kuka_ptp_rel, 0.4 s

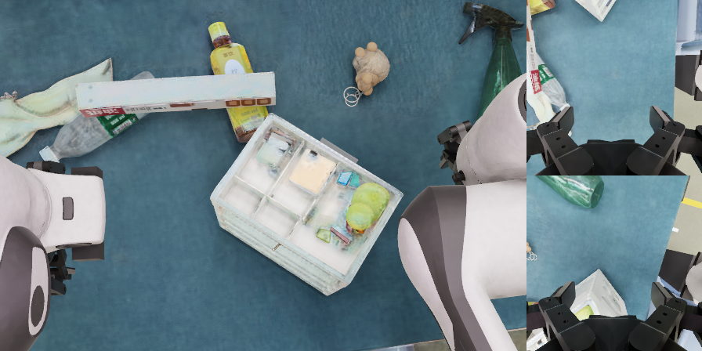R joints -1 -35 3 -151 -1 114 31, 346 -243 295, -3 -5 -100, -96 -27 5, 85. L joints -1 -42 1 -153 0 114 45, 336 244 315, 3 -1 -100, -100 2 -4, 85. Camera 209 17 1110, 22 -2 -98, -8 -100 0

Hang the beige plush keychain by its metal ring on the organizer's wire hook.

R: PTP_REL {A1 -2.28, A2 6.39, A3 3.35, A4 3.52, A5 -2.56, A6 2.42, A7 -15.46}
